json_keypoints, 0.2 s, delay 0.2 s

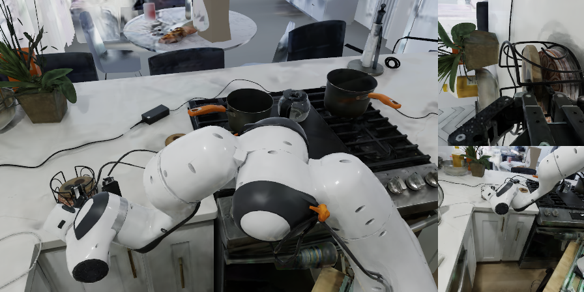R 785 140 61, 83 -50 -25, -23 11 -97, 10. Camera 75 481 767, 44 -65 -62, -82 -57 1
{"arm": {"points": [685.3, 199.3, 91.1, 788.4, 138.0, 75.2, 781.5, 141.5, 46.0]}}

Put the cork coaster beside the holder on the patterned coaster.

{"arm": {"points": [690.4, 202.0, 84.9, 793.6, 142.3, 67.7, 789.6, 144.6, 48.0]}}
